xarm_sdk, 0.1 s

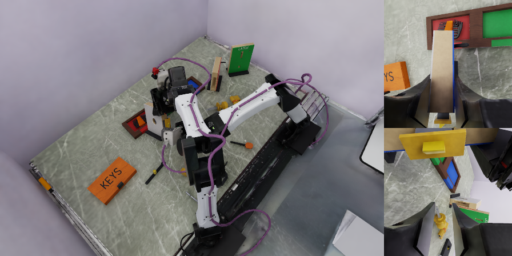R 325 54 145, 90 -18 -41, 32 -36 87, 27. L 433 104 173, 73 12 -67, -12 -95 -30, 30. Camera -47 446 939, 36 -41 -84, -75 -67 0
right.set_servo_cartesian([325.0, 53.7, 144.9, 114.9, -15.4, 71.3])
right.set_gripper_position(255)
left.set_servo_cartesian([433.3, 104.2, 173.0, -155.6, -42.9, -24.1])
left.set_gripper_position(282)

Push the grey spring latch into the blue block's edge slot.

right.set_servo_cartesian([333.1, 73.0, 146.2, 115.5, -14.8, 72.6])
right.set_gripper_position(244)
left.set_servo_cartesian([434.5, 103.8, 170.8, -155.5, -42.9, -23.9])
left.set_gripper_position(0)
